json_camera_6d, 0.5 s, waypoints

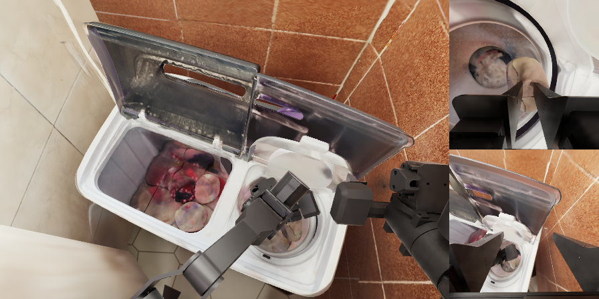R 256 53 438, 5 -43 90, 100 6 -3, 86. L 170 172 718, 44 18 88, 86 -37 -36, 13. Camera 708, 0 -43 -90
{"right": {"position": [0.256, 0.053, 0.438], "rotation": [0.043, -0.903, -0.428, 0.998, 0.060, -0.027], "gripper": 0.086}, "left": {"position": [0.170, 0.172, 0.718], "rotation": [-0.260, -0.910, 0.322, 0.857, -0.371, -0.357], "gripper": 0.013}}

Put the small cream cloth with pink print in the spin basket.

{"right": {"position": [0.256, 0.053, 0.438], "rotation": [0.042, -0.903, -0.428, 0.998, 0.059, -0.027], "gripper": 0.086}, "left": {"position": [0.200, 0.172, 0.732], "rotation": [-0.210, -0.959, 0.192, 0.765, -0.283, -0.578], "gripper": 0.000}}
